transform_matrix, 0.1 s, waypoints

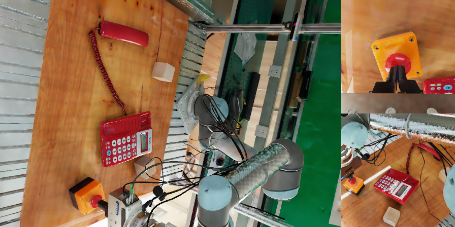R 591 318 102, 0 0 -100, 16 -99 0, 0. Camera 1078 -49 643, -81 9 -58, -58 -17 79
matrix: 0.986 0.165 -0.001 0.591 0.165 -0.986 0.001 0.318 -0.001 -0.001 -1.000 0.102; gripper: 0.000

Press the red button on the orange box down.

matrix: 0.987 0.161 -0.003 0.589 0.161 -0.987 0.001 0.312 -0.003 -0.001 -1.000 0.121; gripper: 0.040
